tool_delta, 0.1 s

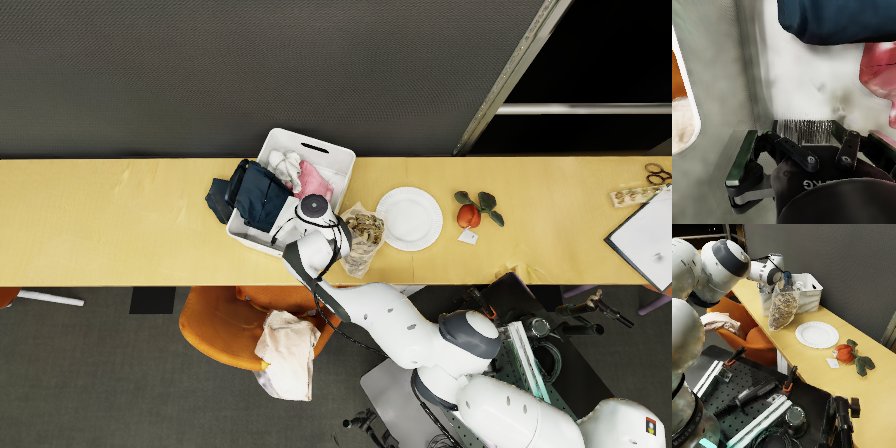R -93 1174 310, -10 99 1, 39 3 92, 88. Camera 1182, -1 95 30, 100 1 0

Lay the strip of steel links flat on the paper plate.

R500500500500500500500
